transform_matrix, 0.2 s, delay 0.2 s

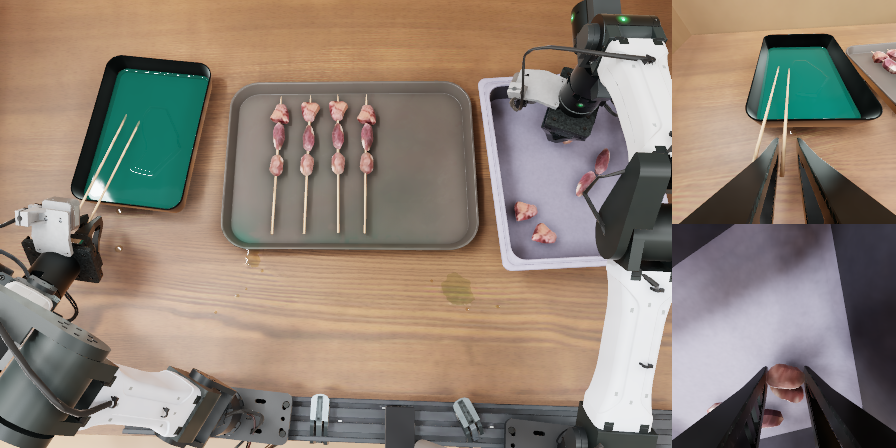R 496 -226 25, 1 0 -100, 97 -26 1, 37. L 251 492 56, 84 -4 -54, -4 -100 0, 19. Camera 32 53 880, 29 7 -95, 11 -99 -4
right matrix: 0.259 0.966 0.015 0.496 0.966 -0.259 -0.003 -0.226 0.001 0.015 -1.000 0.025; gripper: 0.037
left matrix: 0.536 -0.040 0.843 0.251 -0.018 -0.999 -0.036 0.492 0.844 0.004 -0.536 0.056; gripper: 0.019

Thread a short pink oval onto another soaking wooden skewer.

right matrix: 0.267 0.964 0.007 0.468 0.964 -0.267 -0.001 -0.201 0.001 0.007 -1.000 0.049; gripper: 0.033
left matrix: 0.535 -0.041 0.844 0.251 -0.019 -0.999 -0.036 0.492 0.845 0.003 -0.535 0.056; gripper: 0.020
